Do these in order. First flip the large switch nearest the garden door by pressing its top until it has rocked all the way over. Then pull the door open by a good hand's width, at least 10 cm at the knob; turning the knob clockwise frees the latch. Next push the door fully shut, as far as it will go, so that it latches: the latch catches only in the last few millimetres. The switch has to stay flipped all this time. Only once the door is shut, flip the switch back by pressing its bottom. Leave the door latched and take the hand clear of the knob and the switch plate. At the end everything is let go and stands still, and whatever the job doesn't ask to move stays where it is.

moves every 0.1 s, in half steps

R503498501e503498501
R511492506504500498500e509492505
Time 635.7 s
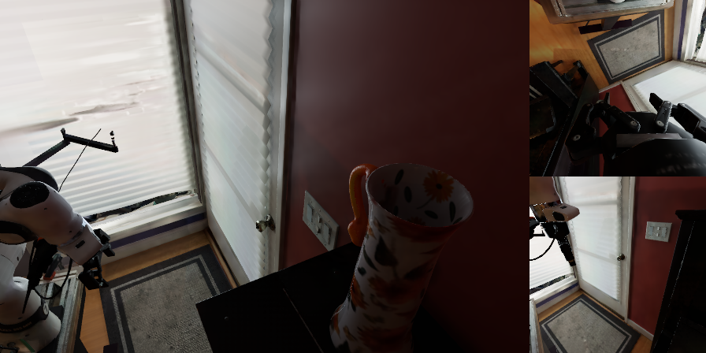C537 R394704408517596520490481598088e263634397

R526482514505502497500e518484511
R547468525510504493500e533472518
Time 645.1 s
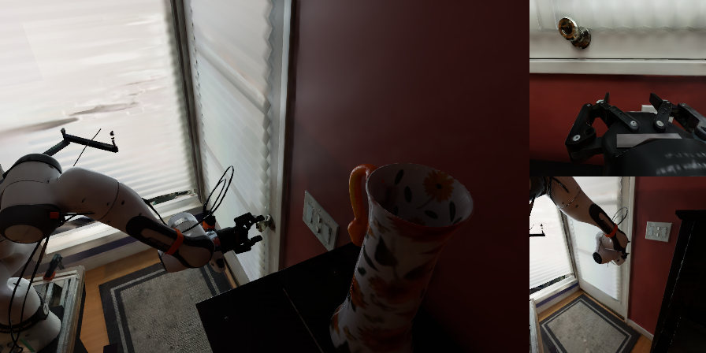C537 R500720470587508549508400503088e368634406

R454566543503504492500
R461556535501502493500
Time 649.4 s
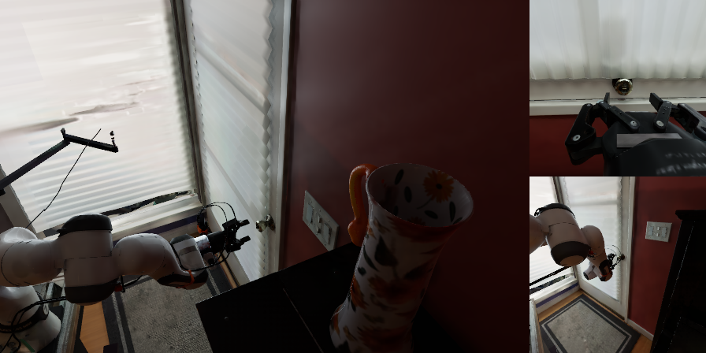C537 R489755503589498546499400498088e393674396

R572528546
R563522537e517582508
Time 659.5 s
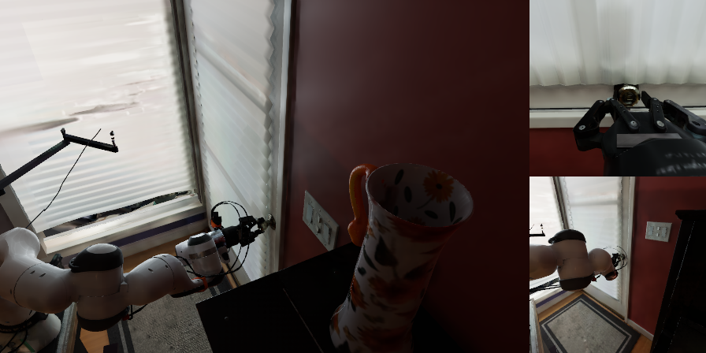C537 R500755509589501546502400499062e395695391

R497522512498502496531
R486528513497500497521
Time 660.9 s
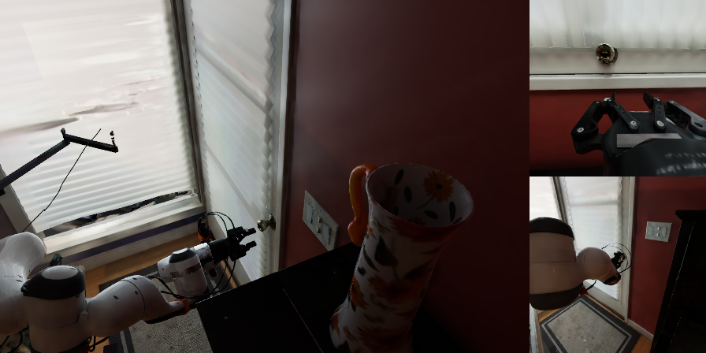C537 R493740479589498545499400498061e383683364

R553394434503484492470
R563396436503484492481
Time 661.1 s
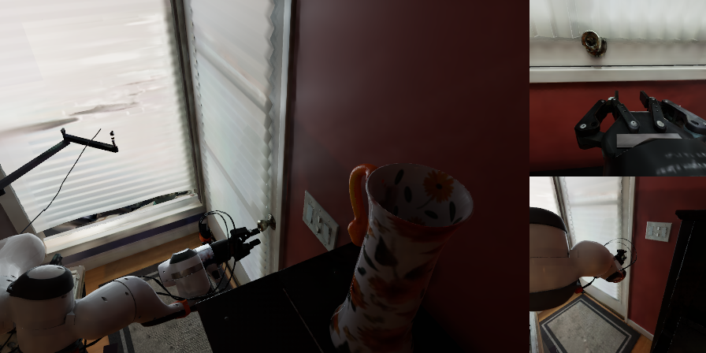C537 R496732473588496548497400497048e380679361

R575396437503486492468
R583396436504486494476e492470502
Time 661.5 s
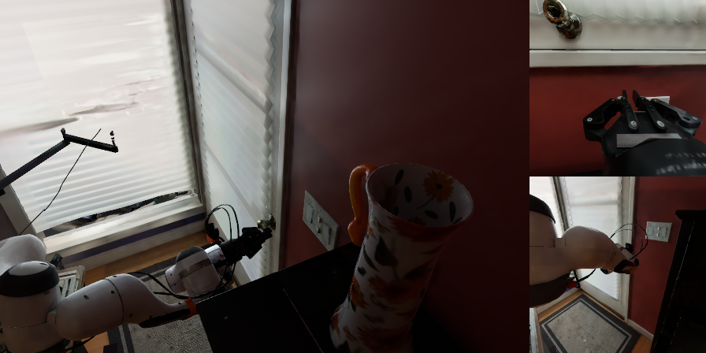C537 R506717462585492552494400494016e377673359

R594392437502490495481
R598392435502490495488
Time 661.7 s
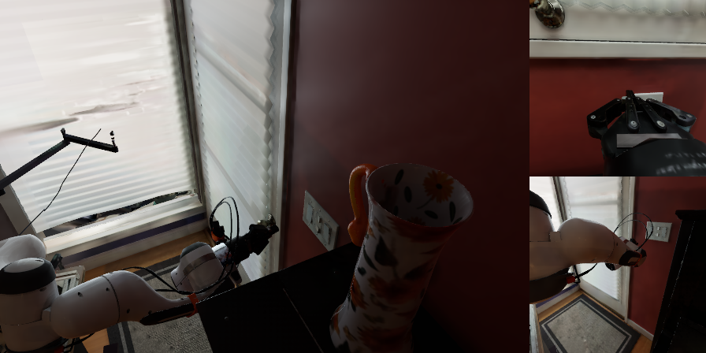C537 R511708458583490555493400493002e377672359

R602396434500492496500
R605398432501494497500e524502533
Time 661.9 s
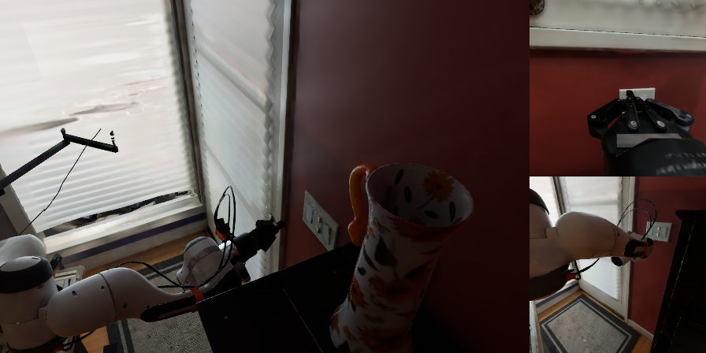C537 R516698454581488558491401493001e377670360

R586436447e525506530
R564474466
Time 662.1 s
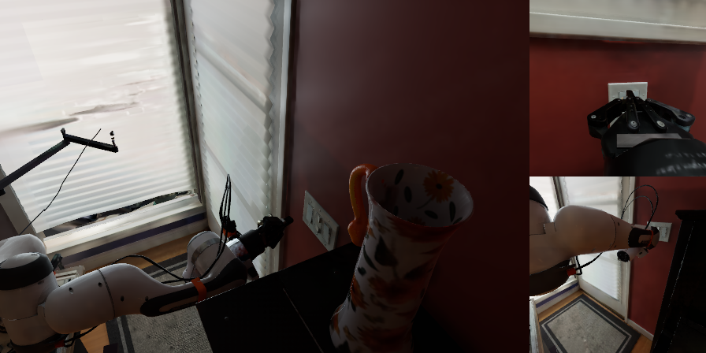C537 R521691451580487559490401492001e377669362

R544504480
R535518484
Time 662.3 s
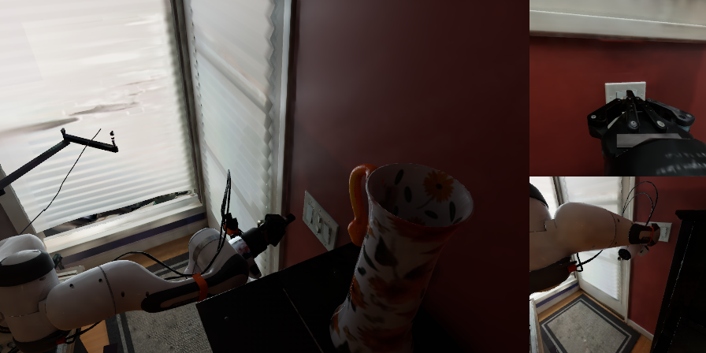C537 R521690452580487559490401491001e378669363

R534522478
R534522473
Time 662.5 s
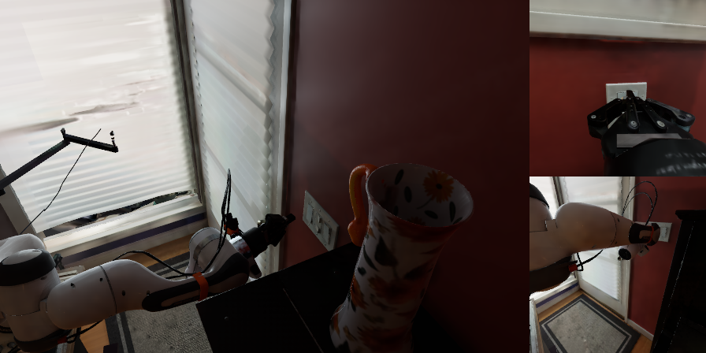C537 R522691452580488559491401492001e378669363

R532518474
R527512481
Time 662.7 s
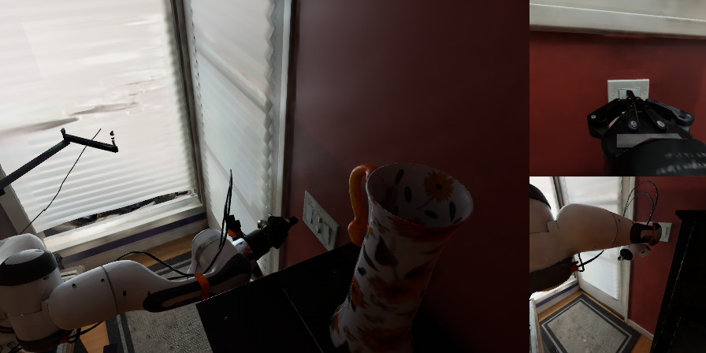C537 R524692450580489559491401493001e379670364

R517508488
R509506496
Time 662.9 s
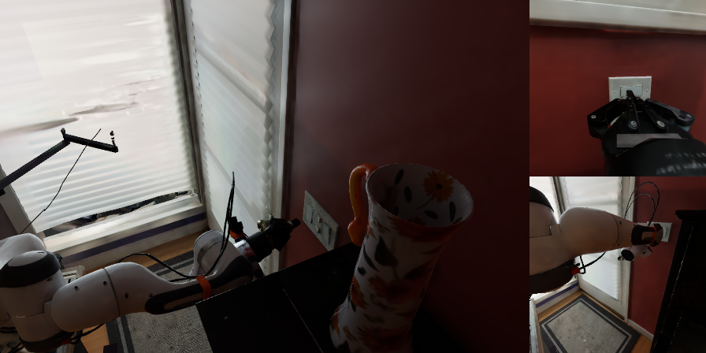C537 R526692449581489558492401493001e380671364

hold
hold
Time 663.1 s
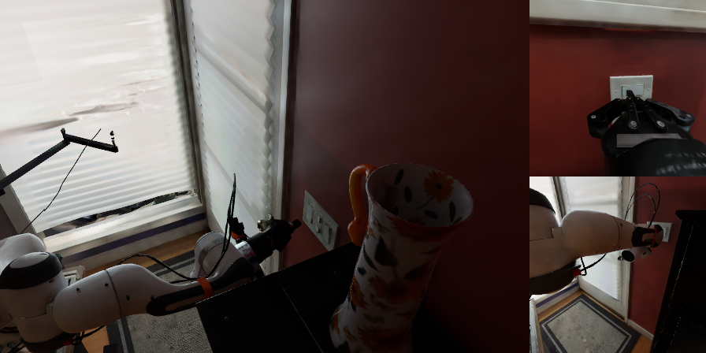C537 R526693449581489558492401492001e380672364

R496496502
R496494500
R496494500
R496494500
R496494500
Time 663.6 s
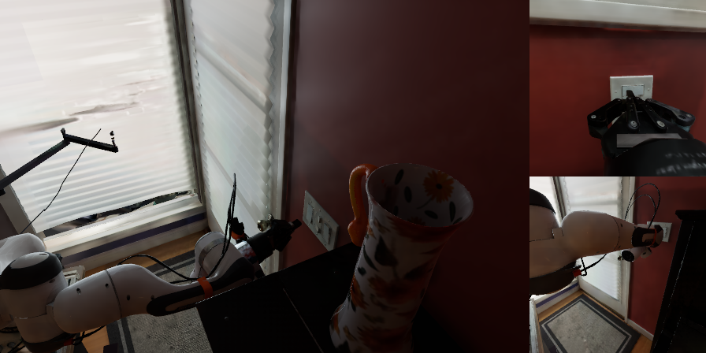C537 R526693449581488558492401492001e380672364

R496494500
R496496500
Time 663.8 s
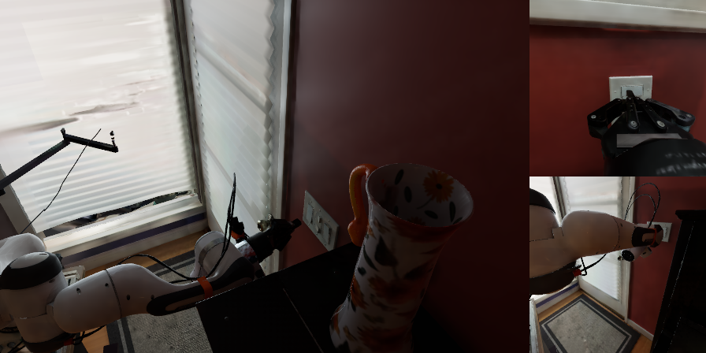C537 R526693449581488558491401492001e380672364

R495498498
R497500497
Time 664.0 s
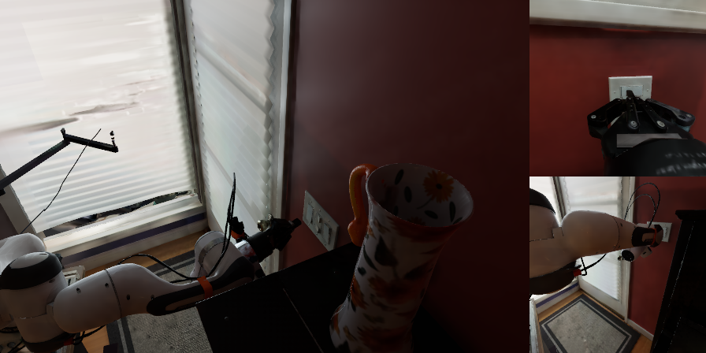C537 R526692449581488558491401492001e380672364

R497500497
R497500497
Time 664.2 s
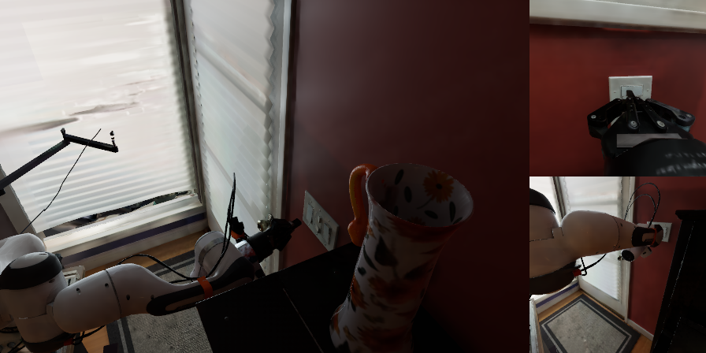C537 R526692449581488558491401492001e380672364

R496500500
R496500500
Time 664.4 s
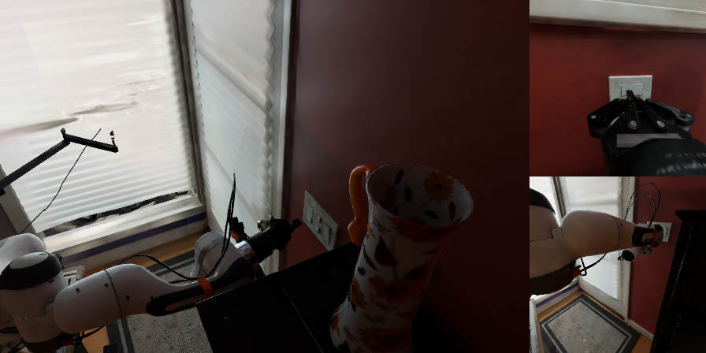C537 R526692449581488558491401492001e380672364

R496500502
R496500502
R500502504
R506504508
R506504508
R512504512
R517506514
R517506514
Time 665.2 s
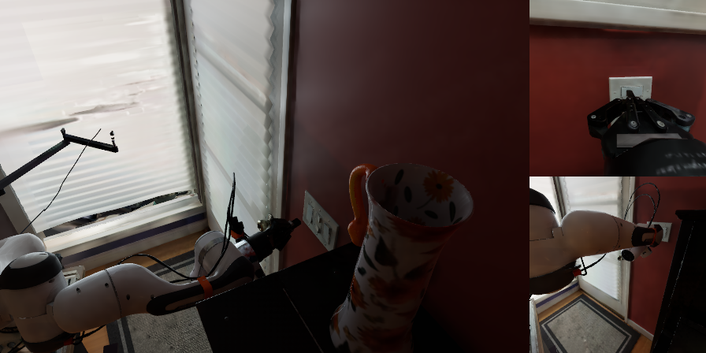C537 R526692450581488558491401492001e380672364

R524506513
R530506513
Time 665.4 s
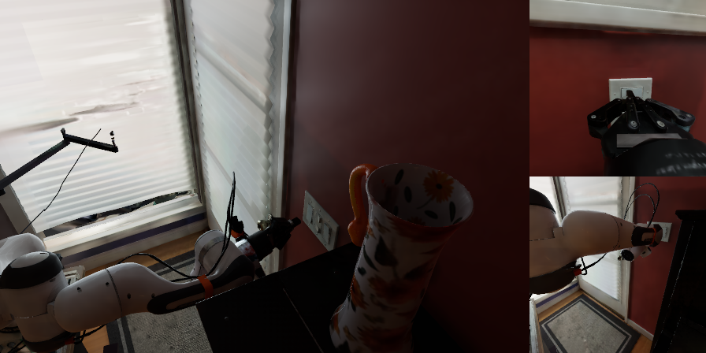C537 R526692451580488558491401493001e380672365

R531508510
R534510511
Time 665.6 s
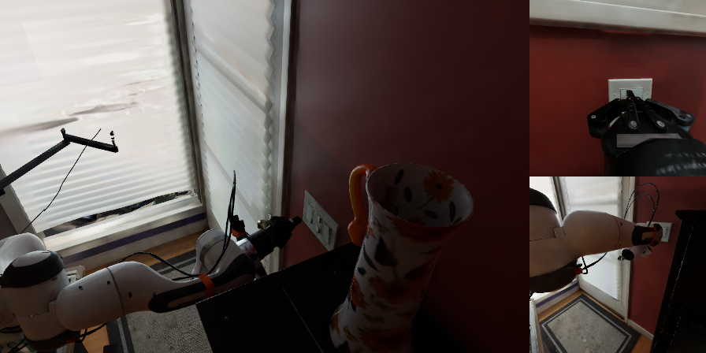C537 R527692451580488558490401493001e381672365

R535512510
R532512507
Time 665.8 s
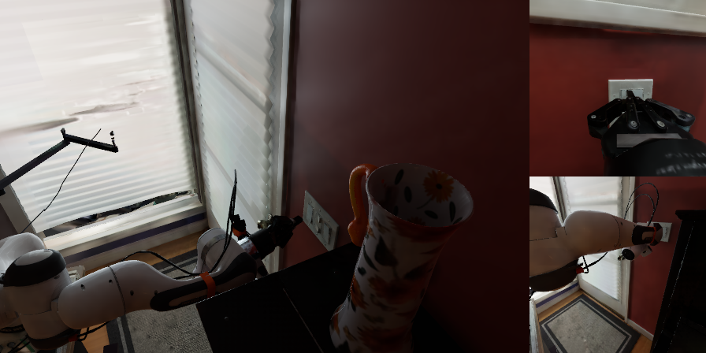C537 R527692452580488558490401494001e382672366

R532512507
R532512507
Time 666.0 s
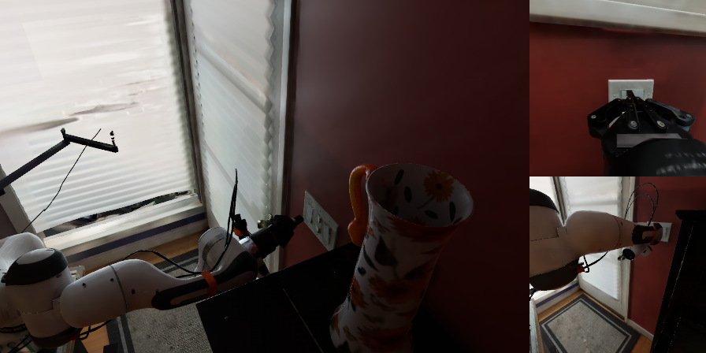C537 R528692452580488558490401494001e382672367

R534512506
R532512507
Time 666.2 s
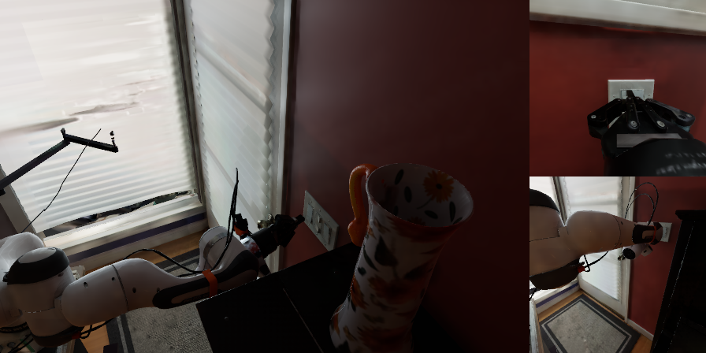C537 R529692453580488558490401494001e383672368

R532514507
R531514506
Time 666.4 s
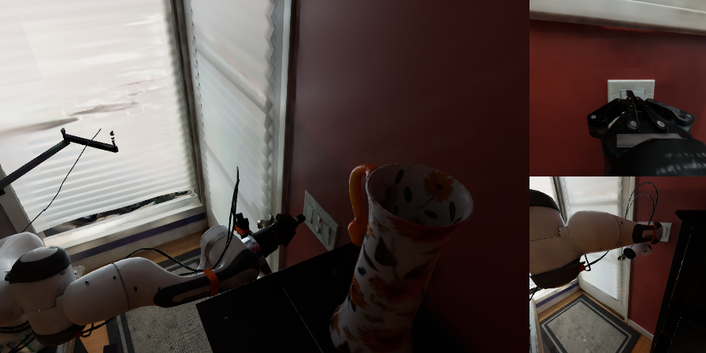C537 R530691453580488558489401494001e383672369

R529516506
R529516506504502505500
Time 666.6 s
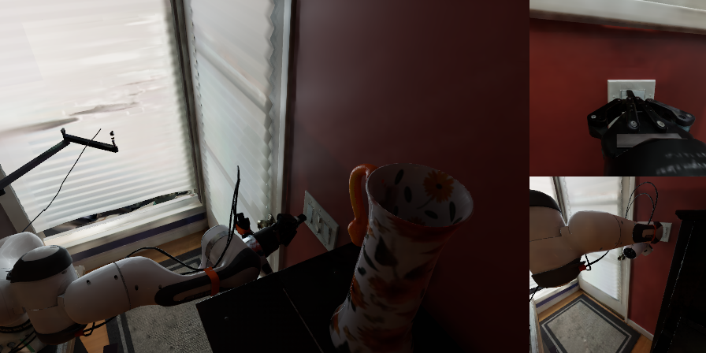C537 R530691453580488558489401494001e384672369

R529516506504502505500
R529516506504502505500
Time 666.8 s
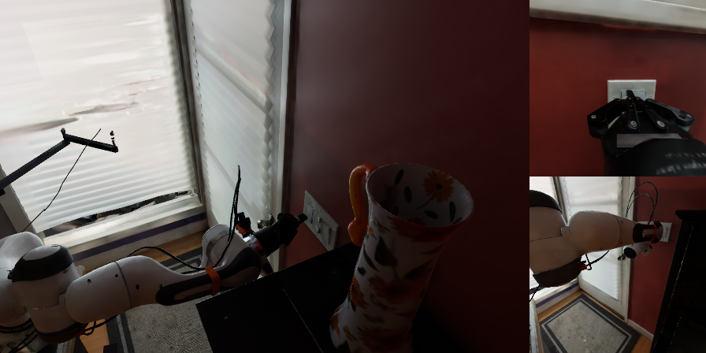C537 R531691454580488558490401494001e384672370

R528516505504500505500
R528518505504500505500
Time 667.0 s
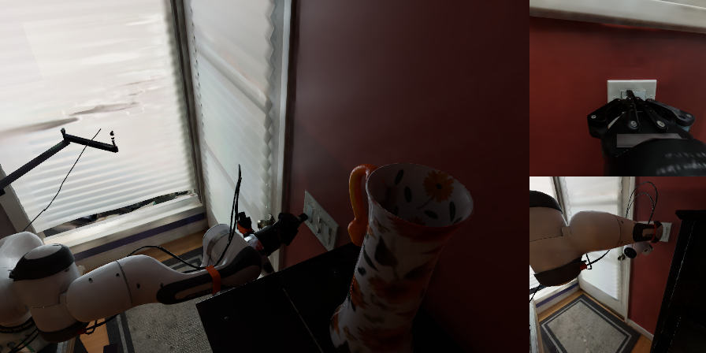C537 R531691454580488558490401494001e384673371

R528518505506500504500
R529518506506502504500
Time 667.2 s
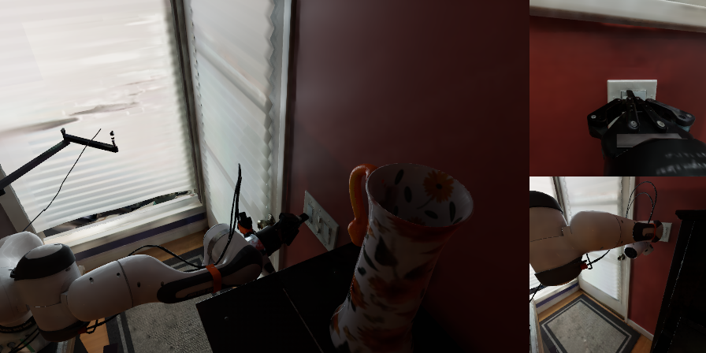C537 R532691454580488558490401494001e384673371

R529518506504502505500
R530518508
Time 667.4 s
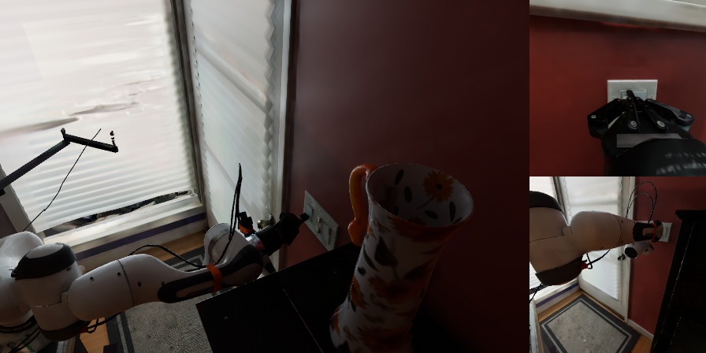C537 R532691454580488558490401494001e385673371

R532518507505502502500
R533518509505502502500
R500500500500500500500
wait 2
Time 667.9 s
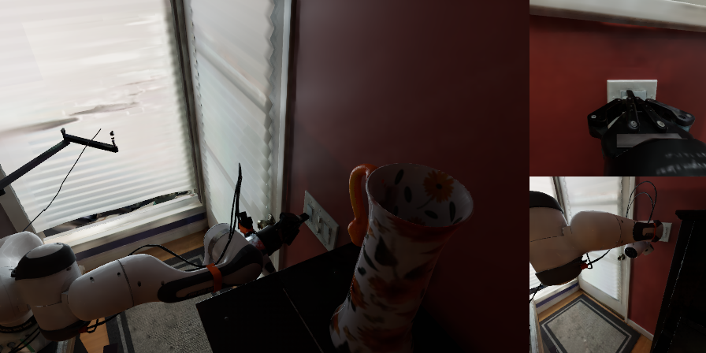C537 R532691454580488558489401494001e385673371

hold
R474504486
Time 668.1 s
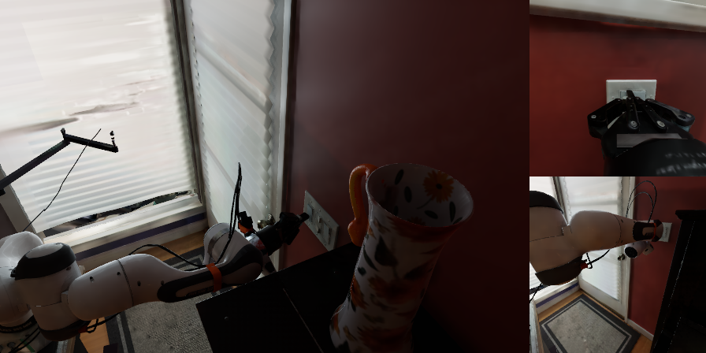C537 R532691454580488559489401494001e384672371

R448506473
R427504461500500500540
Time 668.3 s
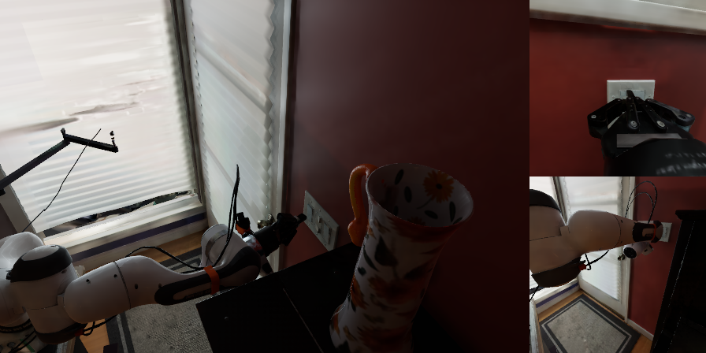C537 R529691453580489559490401495002e382672368

R421502457500500500540
R429500465502500499540
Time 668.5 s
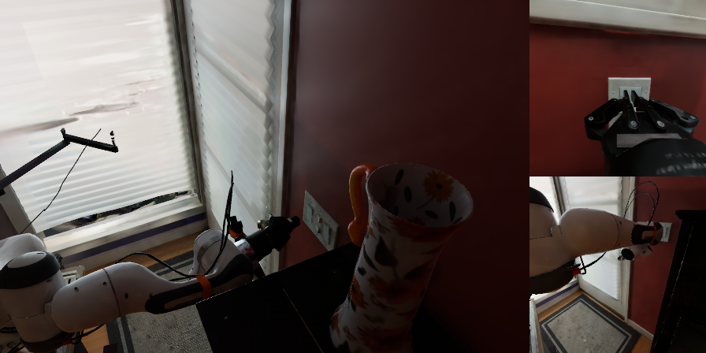C537 R524692449580490558490401496018e379671363

R438496476502500499540
R449492484504500498540
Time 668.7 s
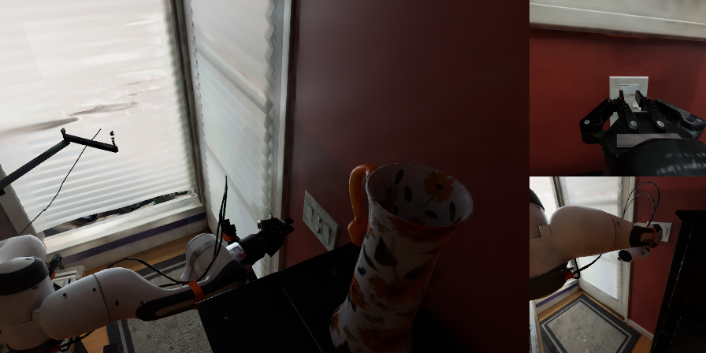C537 R519693446581490558491400496038e375670359

R458490491503500497540
R467486491503500497540
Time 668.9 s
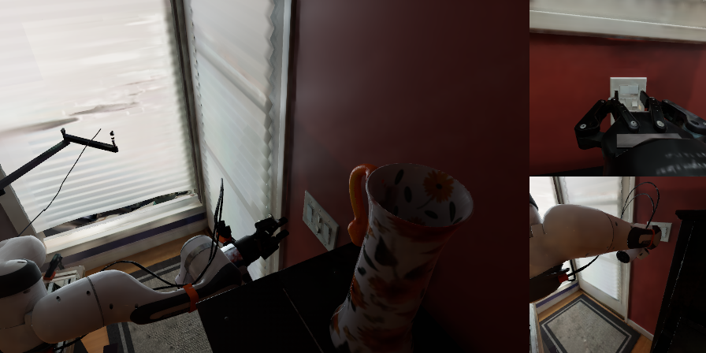C537 R516693445580491559492400496057e373669356

R474484492505500496536
R479482492505500496526
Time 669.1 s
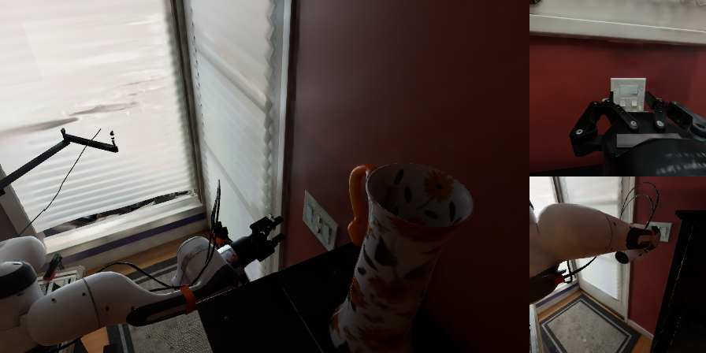C537 R514694445580491559492400496077e372669355

R482482490505502496516e481476491
R482480490505502496507e480476494
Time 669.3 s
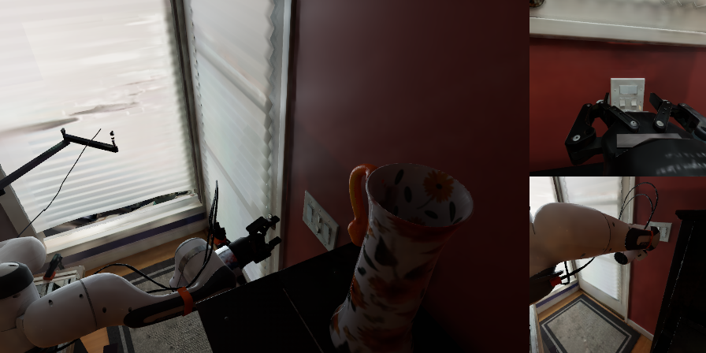C537 R513693444580491559492400495089e370668354

R484480490503502497500
R490482493
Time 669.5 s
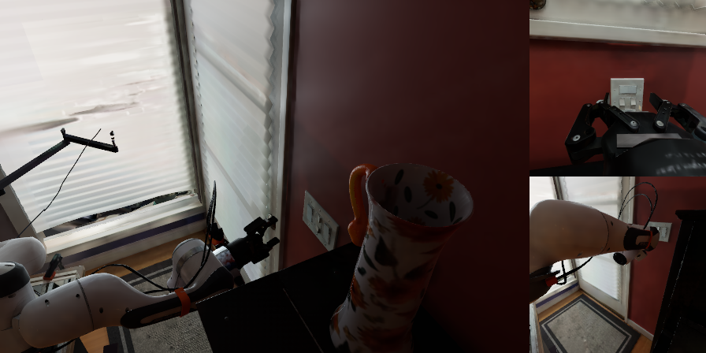C537 R511694444580491559492400496089e369668353

R497480495
R501480497505502496500
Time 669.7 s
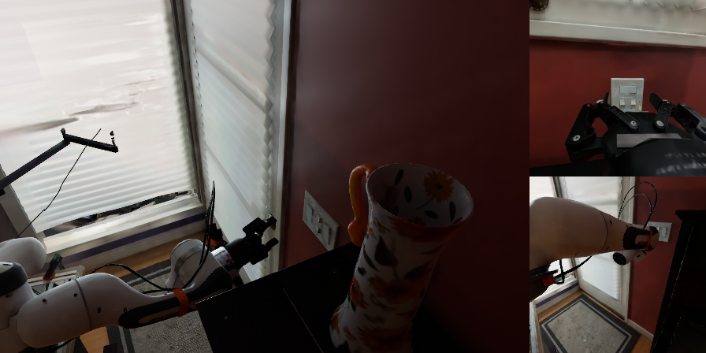C537 R511694443580491560492400496089e369667353

R504478498505502496500
R504480498505502496500
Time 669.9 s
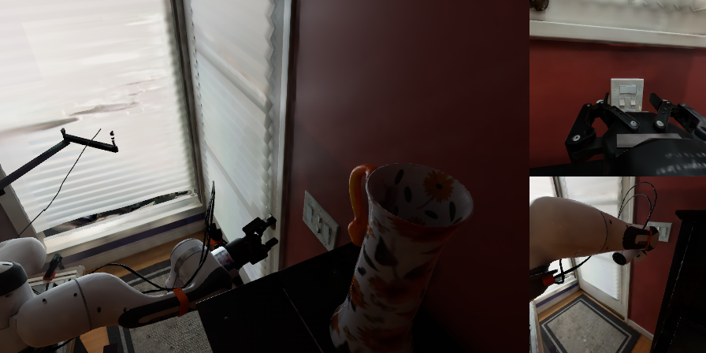C537 R510693444580491560492400496089e369667353

R505480497505502496500
R505484496
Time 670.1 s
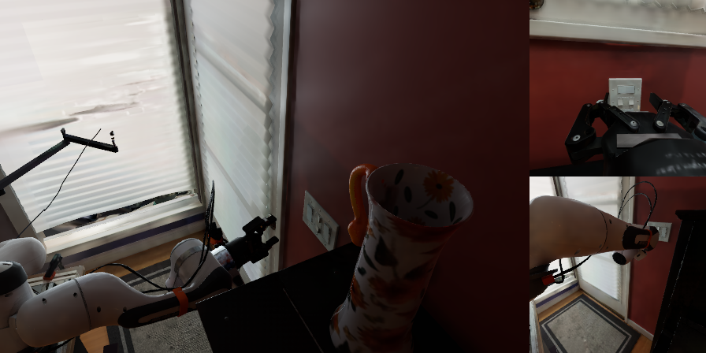C537 R511692444580489559490401495089e369667353

R503490497
R501496497
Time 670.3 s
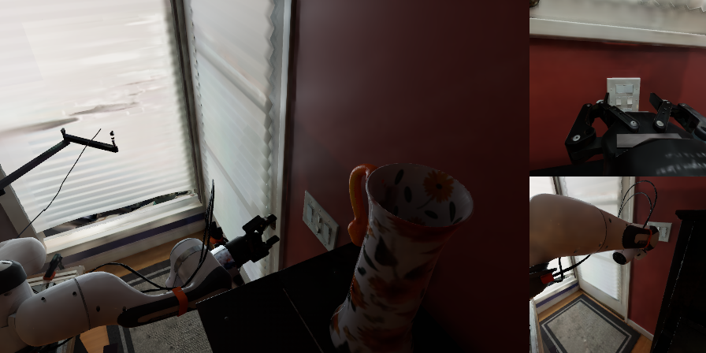C537 R511691443580488559490401494089e368666353

hold
hold
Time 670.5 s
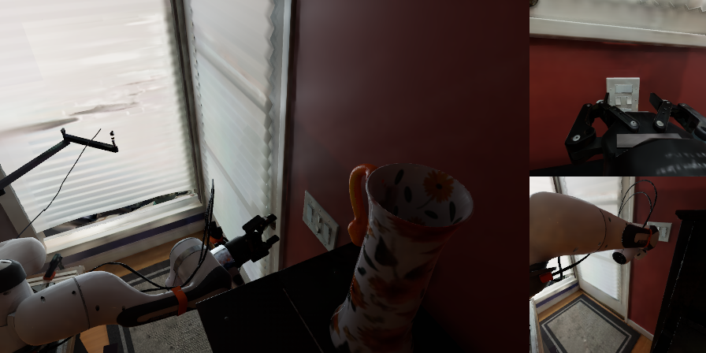C537 R511691443580488559490401494089e368666353

R502504499
hold
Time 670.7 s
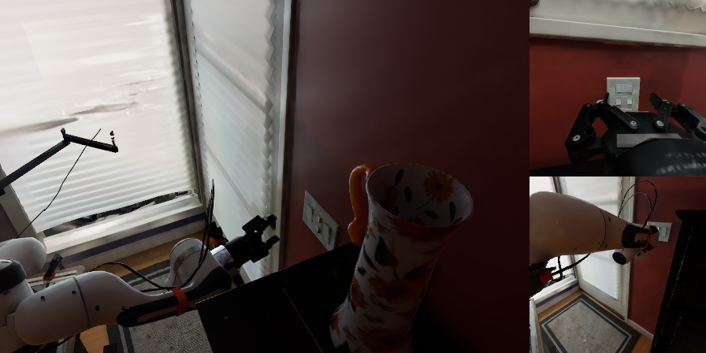C537 R511691443580488559490401495089e368666353

hold
hold
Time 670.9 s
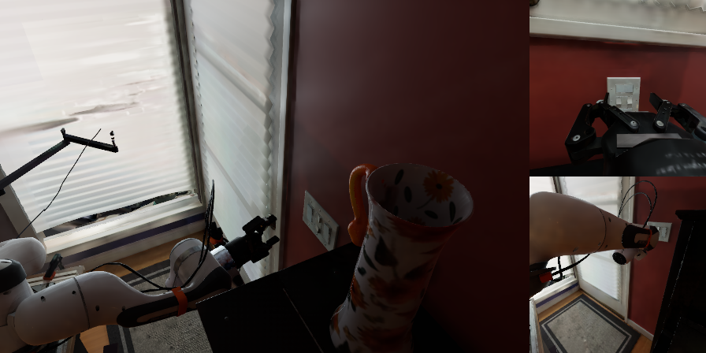C537 R511691443580488559490401495089e368666353

hold
hold
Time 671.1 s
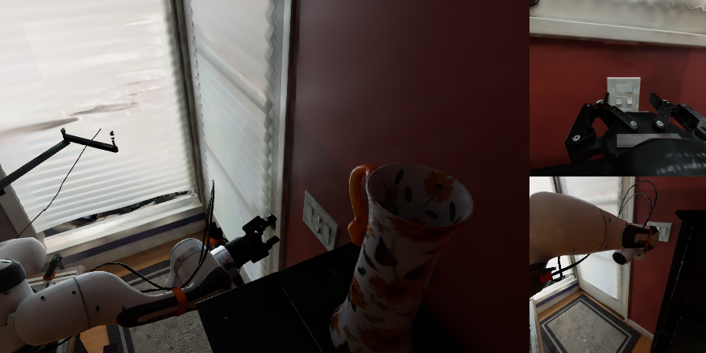C537 R511691443580488559490401495089e368666353

hold
hold
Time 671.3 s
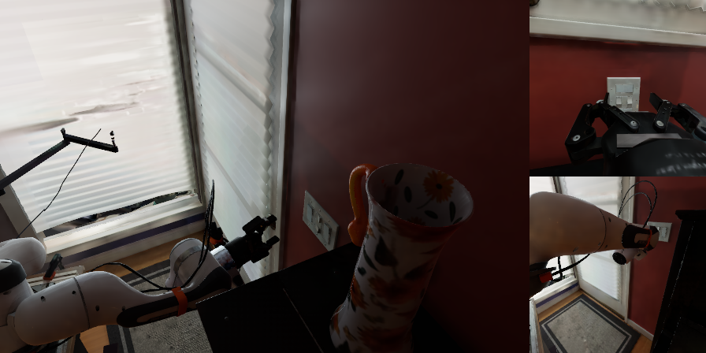C537 R511691443580488559490401495089e368666353

hold
hold
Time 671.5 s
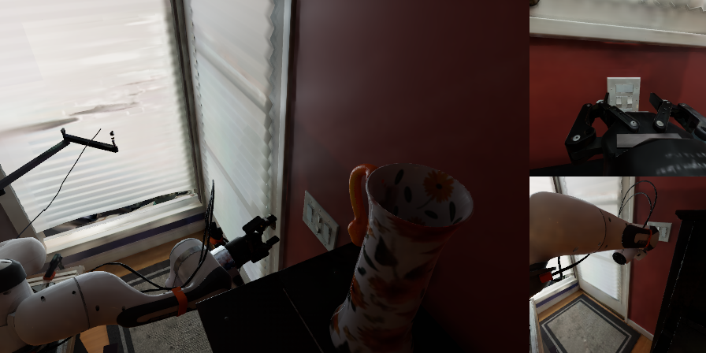C537 R511691443580488559490401495089e368666353

hold
hold
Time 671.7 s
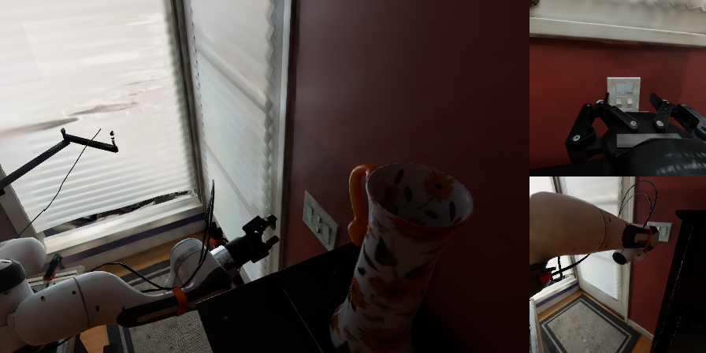C537 R511691443580488559490401494089e368666353

hold
hold
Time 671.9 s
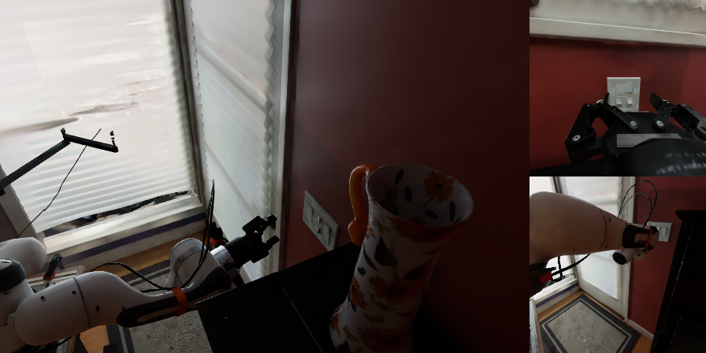C537 R511691443580488559490401494089e368666353

done
